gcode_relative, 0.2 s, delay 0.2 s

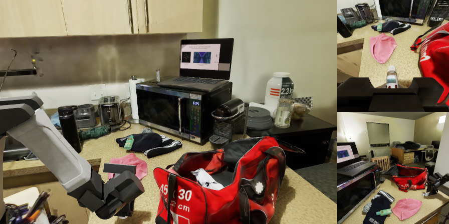R 340 -22 42, 59 61 -53, 68 -73 -7, 32. Camera 115 -529 561, 61 72 -34, 75 -65 -4

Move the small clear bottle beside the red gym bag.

G91 G1 X-0.1 Y0.1 Z-5.5 A0.1 B0.0 C-0.1 S0.0
